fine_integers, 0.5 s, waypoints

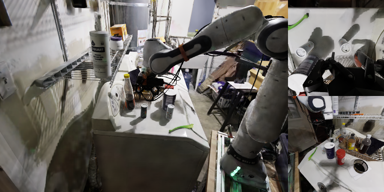R 550 -35 139, 3 0 -100, 93 37 3, 68. Camera 267 662 621, 33 -78 -53, -90 -42 6
54956,-3480,13890,17482,25753,216,6782

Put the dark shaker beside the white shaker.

55639,-2978,14243,17627,26052,-65,6785
